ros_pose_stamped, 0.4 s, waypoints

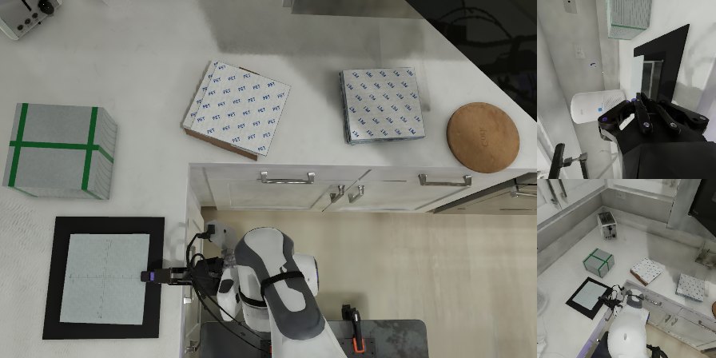R 317 380 71, 2 97 -25, -1 -25 -97, 3. Camera 299 193 990, 23 -7 -97, -2 -100 6
pose: {position: {x: 0.3166, y: 0.3796, z: 0.0706}, orientation: {x: -0.792, y: 0.012, z: -0.006, w: 0.610}}
gripper: {position: 0.0030}

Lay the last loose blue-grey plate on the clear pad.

pose: {position: {x: 0.3216, y: 0.3868, z: 0.0380}, orientation: {x: -0.865, y: 0.002, z: -0.002, w: 0.502}}
gripper: {position: 0.0201}
